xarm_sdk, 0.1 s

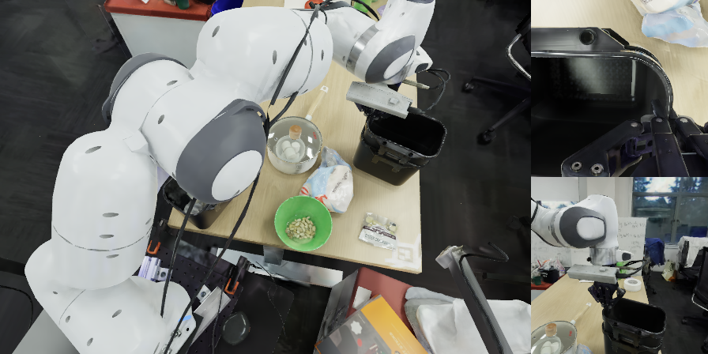R 647 -305 198, -2 -7 -100, 7 99 -7, 5. Camera 74 -262 885, 40 19 -90, 41 -91 -1
arm.set_servo_cartesian([647.5, -304.9, 197.8, -175.8, -1.0, 175.8])
arm.set_gripper_position(50)

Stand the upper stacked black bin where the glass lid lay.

arm.set_servo_cartesian([650.2, -303.4, 194.8, -176.5, -0.4, 175.8])
arm.set_gripper_position(1)
